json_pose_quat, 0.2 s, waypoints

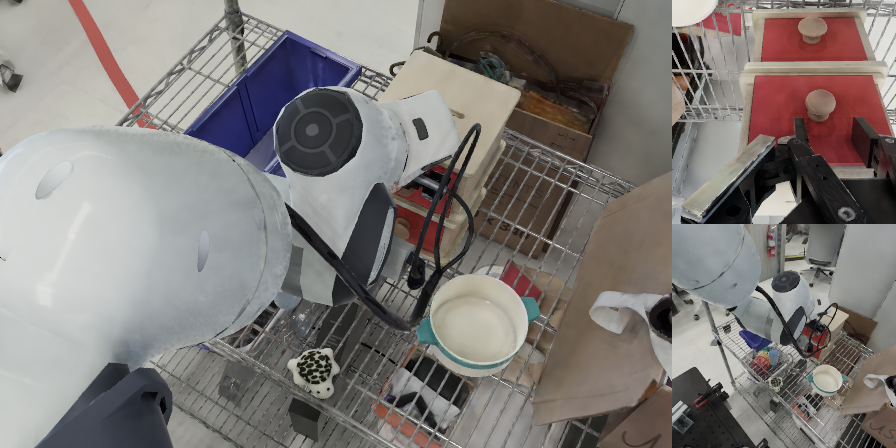R 758 45 194, 57 5 -82, -10 100 0, 40. Camera 281 -184 907, 44 30 -85, 57 -82 0
{"arm": {"position": [0.758, 0.045, 0.194], "rotation": [0.299, -0.048, 0.953, 0.013], "gripper": 0.040}}

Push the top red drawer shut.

{"arm": {"position": [0.775, 0.044, 0.191], "rotation": [0.290, -0.043, 0.956, 0.015]}}
